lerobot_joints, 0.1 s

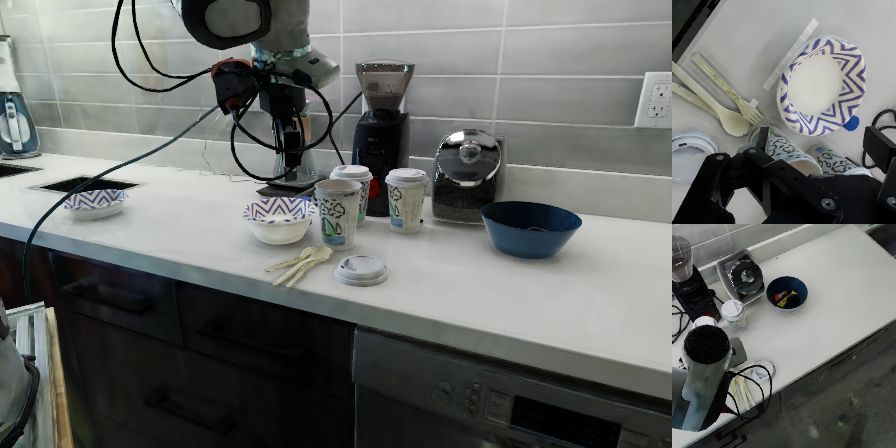R joints 23 -10 -14 -144 25 145 8, 484 120 166, 16 32 -94, 29 89 35, 81. Camera 131 -566 338, 52 78 -35, 83 -56 -1
{"j1.pos": 22.9, "j2.pos": -9.5, "j3.pos": -14.0, "j4.pos": -144.5, "j5.pos": 25.4, "j6.pos": 145.2, "j7.pos": 8.1, "grip.pos": 96}

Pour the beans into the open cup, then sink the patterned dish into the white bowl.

{"j1.pos": 21.4, "j2.pos": -13.0, "j3.pos": -13.5, "j4.pos": -144.6, "j5.pos": 21.4, "j6.pos": 140.9, "j7.pos": 12.1, "grip.pos": 100}
